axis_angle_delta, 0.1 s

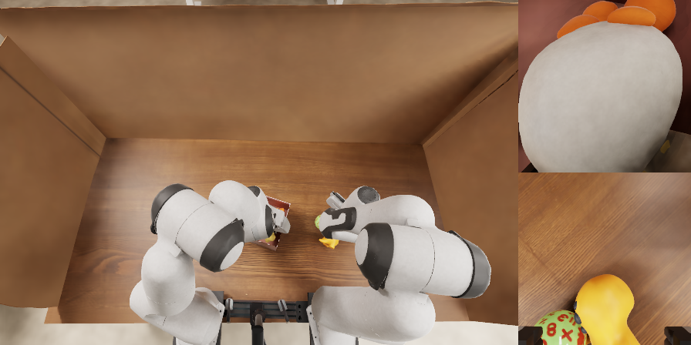R 333 -313 115, 0 0 -100, -74 -68 0, 78. L 301 -6 62, -21 -23 -95, -27 -92 28, 52. Camera 25 13 1223, 42 2 -91, 2 -100 -1

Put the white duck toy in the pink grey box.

right position: 0.0 0.0 0.0; rotation: 0.81 0.15 0.56 0.1
left position: 0.1 0.0 -0.6; rotation: -0.33 -0.91 -0.25 0.2; gripper: 1.2
